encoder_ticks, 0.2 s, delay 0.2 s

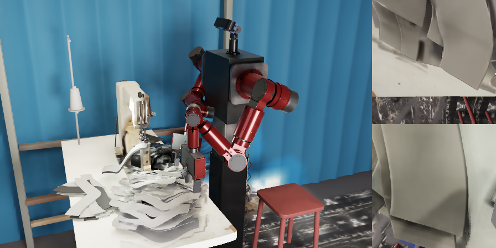R joints 142 -132 5 43 34 -74 -123, 309 120 73, 27 26 -93, 50 -86 -9, 67. L joints -113 -89 106 -116 -11 138 -23, 377 438 148, 0 0 -100, 2 -100 0, 78. Camera 852 1680 889, -32 -88 -34, -94 34 0
3668,543,2105,2541,2436,1211,653,67,757,1036,3249,731,1925,3616,1785,78

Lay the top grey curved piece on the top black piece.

3675,548,2032,2509,2493,1268,668,66,757,1036,3249,731,1925,3616,1785,78
